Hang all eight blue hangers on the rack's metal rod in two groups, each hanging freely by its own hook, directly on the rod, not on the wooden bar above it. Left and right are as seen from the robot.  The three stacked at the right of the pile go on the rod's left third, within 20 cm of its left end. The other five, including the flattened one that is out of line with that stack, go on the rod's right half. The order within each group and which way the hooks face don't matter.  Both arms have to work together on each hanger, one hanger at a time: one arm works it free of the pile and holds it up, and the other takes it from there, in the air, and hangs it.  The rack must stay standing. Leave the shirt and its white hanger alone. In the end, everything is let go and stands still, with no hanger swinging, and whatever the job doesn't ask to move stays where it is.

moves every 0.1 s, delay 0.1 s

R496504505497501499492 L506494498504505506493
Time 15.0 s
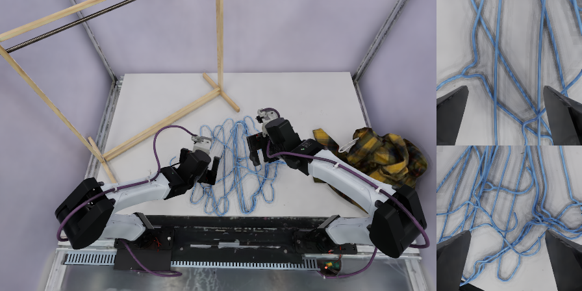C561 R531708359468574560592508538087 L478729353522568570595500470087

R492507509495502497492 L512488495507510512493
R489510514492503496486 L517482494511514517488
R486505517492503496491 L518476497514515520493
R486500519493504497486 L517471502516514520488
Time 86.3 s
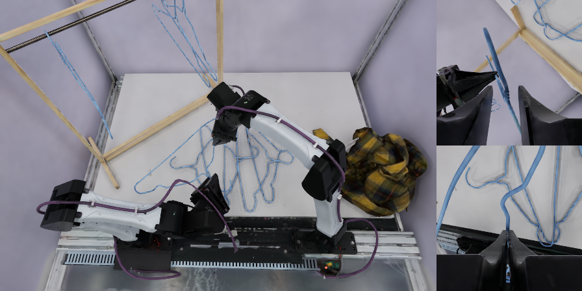C561 R490695362468590528592537485003 L490701331542547577431572494030

L501500498500500499483
L502501497500500499483
L501501497500500499474
L501501497501500499486
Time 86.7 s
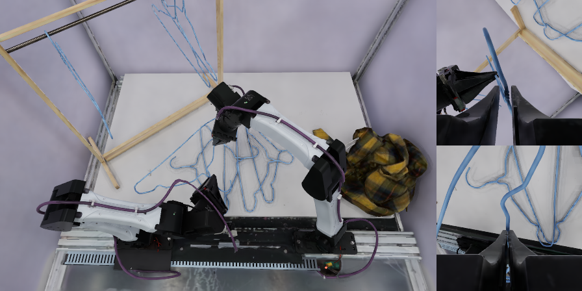C561 R490695362468590528592537485003 L490701331542547577431572494011

L501500498501499499492
L501500498
R500500500500500500515 L501500499
R500500500500500500515 L501499498
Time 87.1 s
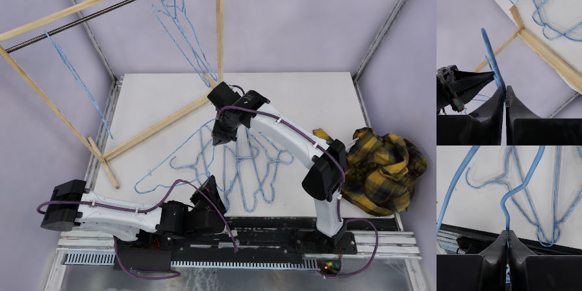C561 R491695362468590528592537485004 L489701331542547578431572493003

R500500500500500500513 L501499498
L501498499
L500497501
L499497502
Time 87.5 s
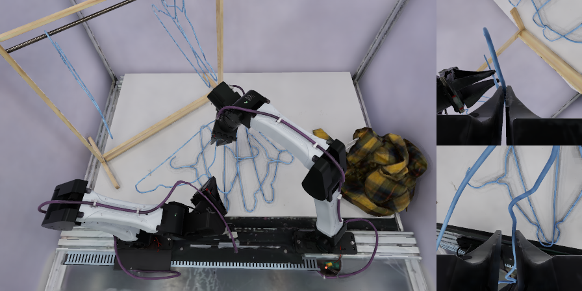C561 R491695362468590528592537485017 L490702330542547577430572494003

L499497501
R502497499 L500498501
R503493497
R508480493
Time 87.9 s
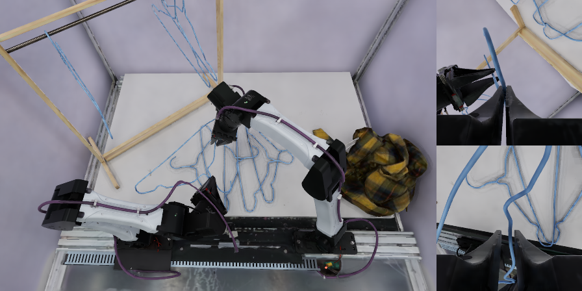C561 R491695362468590528592537485017 L490701330542546578431572494003

R513467489
R524464494500498499500 L490491507500497492497
R534465500501495498500 L480483514500495485497
R540475503501492496500 L471473520501492479497
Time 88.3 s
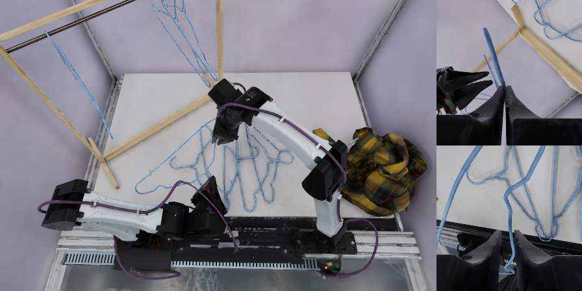C561 R492691362468591527592537486017 L489701331543545578433574493003

R543479504501490495500 L468466523502491475497
R534482502502488496500 L473464522503492476497
R528485500502487497500 L476466521504493479497
R519491498502487497500 L480465521504494480497
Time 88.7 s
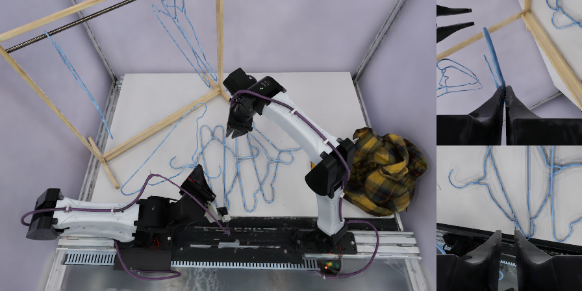C561 R504690366473593525595531490017 L479691338543533584457589488003

R516497499502487497500 L483463520504495480497
R513502500502488497500 L485462518504497480497
R512508501502488496500 L487461517505498479497
R511514501501488496500 L487457517505499478497
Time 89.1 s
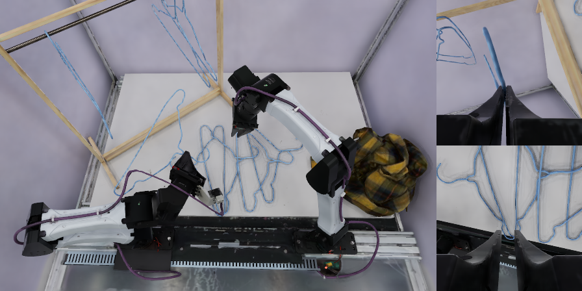C561 R509692367474594523596527502017 L469680346538520591480597487003

R511516504502488496500 L488453517506499476497
R511515507502489497500 L487450516507499475497
R512514508502489497500 L486446515508500473497
R513513509502489497500 L484445515509500471497
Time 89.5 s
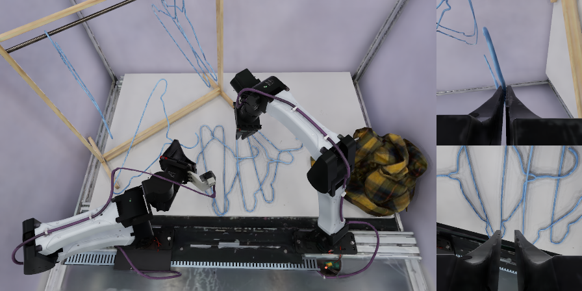C561 R512697369476595521597522511017 L462671352532509594500600490003

R515514509502488496500 L482445515509500470497
R515516508502488496500 L482445514510500470497
R515517508501488496500 L483445514511500470497
R514520508501488495500 L483445513511501470497
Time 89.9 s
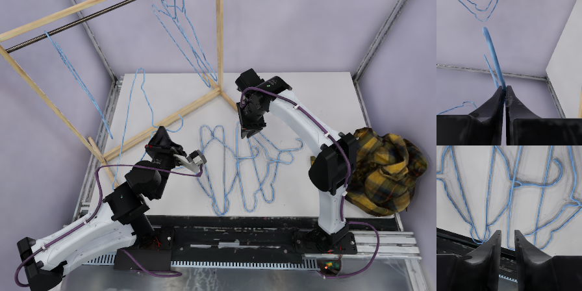C561 R517700371477595520596519519017 L454662357523499597522598496003

R513519509501488496500 L483444513512501470497
R512522508501488495500 L483443514513501471497
R511523508500488495500 L485445514513502472497
R511524508501488495500 L485446515513502473497
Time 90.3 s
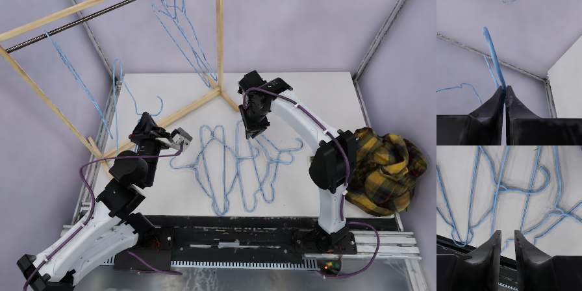C561 R521706374480596518594514530017 L444649363510486598549587508003

R511523509501488495500 L484446514513502473497
R513523508501488495500 L483445513514502473497
R514521509501489495500 L482445513514502473497
R515520509501489495500 L480447512515502474497
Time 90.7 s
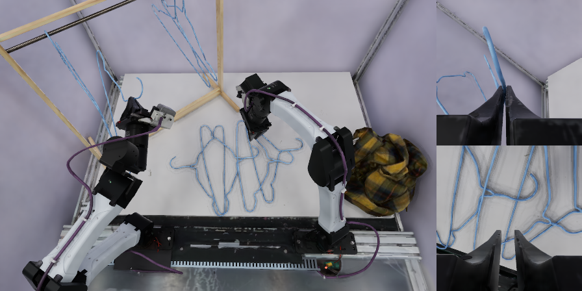C561 R525713376481597517591511539017 L435639368497478597567572519003

R516519509501489495500 L479448512515501475497
R516518509501489495500 L478450511515501476497
R516518508501490495500 L478451511514501477497
R516519508501490495500 L476450510514502479497
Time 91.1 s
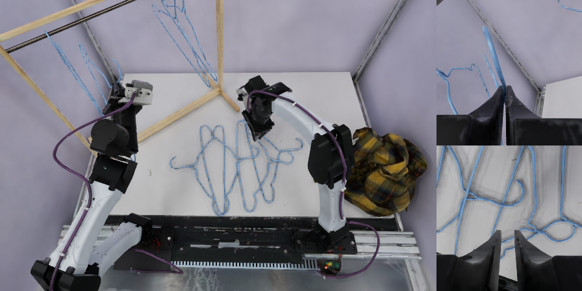C561 R528717379483597516588508546017 L427631374484473595578556528003

R514518507501491495500 L478452508514502481497
R511515505501492495500 L487462506511504486497
R509513504501493496500 L492470506509505489497
R508511503501494496500 L494474505507505491497
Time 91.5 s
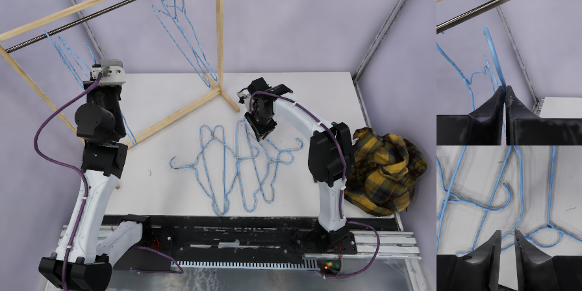C561 R532721381485598516584504553017 L417620377472468591585535539003

R508511503500495497500 L493475504506504492497
R507510502500496497500 L495476503506504494497
R506509501499497497500 L498479503505505496497
R506508500499498497500 L500482502504505498497
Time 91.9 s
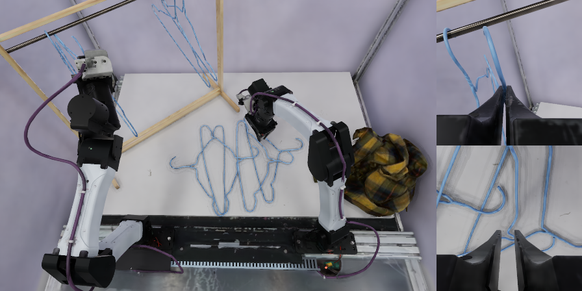C561 R533723382485598516582503557017 L413617379468467589587527542003

R506507500499498497500 L501482502504505498497
R505507500499498497500 L501481501504505498497
R505507500499498497500 L500480501504505498497
R506508500499498497500 L499480501504504499497
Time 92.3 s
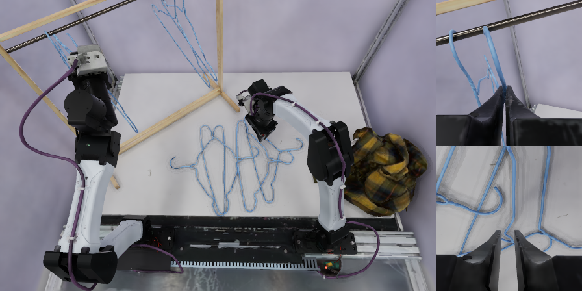C561 R534724382486598516581502558017 L411615380465468588588521543003

R505507500 L501483500504505500497
R505505499 L504485500503505501497
R504505498 L505486499503506502497
R504504498 L506486499503506502497
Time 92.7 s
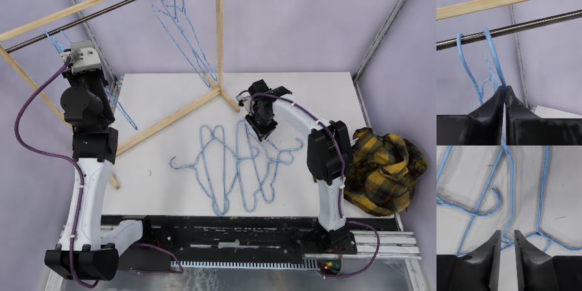C561 R534725383487598516581501559017 L410614380464468587588519544003

R504504498 L506486499503505502497
R504504498 L507486499503505503497
R503504498 L506487499502505503497
R503503498 L505492500502504502497
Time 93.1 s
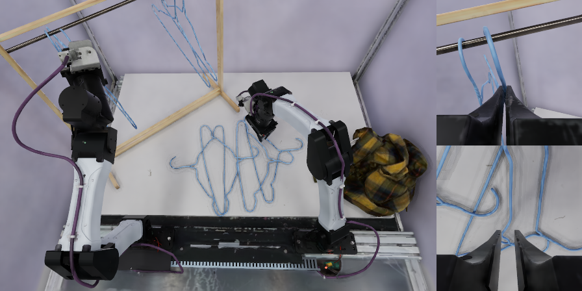C561 R534725383487598516580501559017 L411611380466466588589519542003

R502502498 L503496500
R501501498 L502500501
R501500498
hold
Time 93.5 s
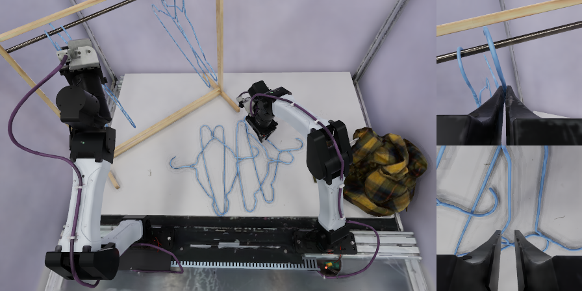C561 R535726382488598516580500559017 L411610380469465588590520539003

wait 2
L498503505
L496504510500501500497
L494505513
L493505513500501501497
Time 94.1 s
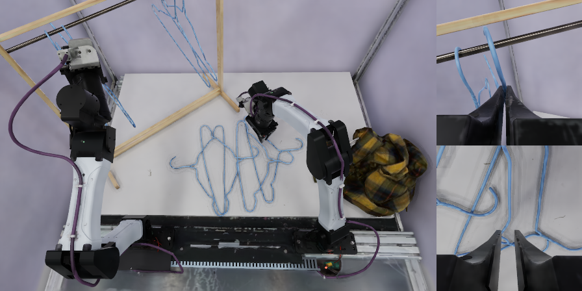C561 R535726382488598515580500559017 L411611381469465588590520539003

L495502511
L496500509501502501497
L495500508
L494501508501502501497
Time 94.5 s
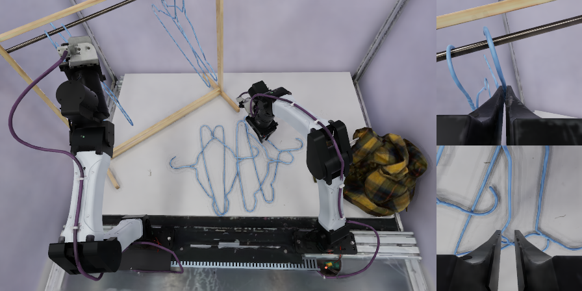C561 R535726382488598515580500559017 L409613385469466589590521539003

R499507502 L495501507500502500497
R498515505501500501500 L495501507499502500497
R498514505 L498500505
R496517508 L499499503497501497497
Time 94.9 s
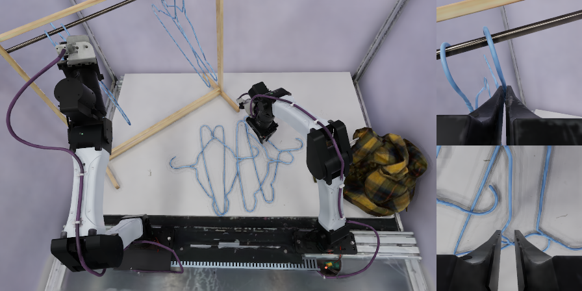C561 R536728381489598514580501559017 L407615387470468590590522538003

R494516511503499502500 L500500501494501496497
R494513511503499502500 L500499499495501496497
R494513510503499502500 L500503499493501495497
R494512509503500502500 L499507500491500493497
